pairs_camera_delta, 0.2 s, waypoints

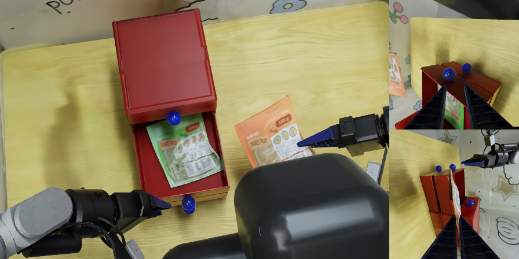R 214 32 1066, -90 27 35, -41 -26 -87, 7. L -65 167 1104, 71 13 69, -65 49 58, 32. Camera 1266, 0 -27 -96

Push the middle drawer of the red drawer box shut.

R: position x=+0 y=+0 z=+0 rotation rx=+0.0 ry=+0.0 rz=+0.0 grip=-7 | L: position x=+3 y=+9 z=+24 rotation rx=+8.3 ry=+3.5 rz=+0.6 grip=-1
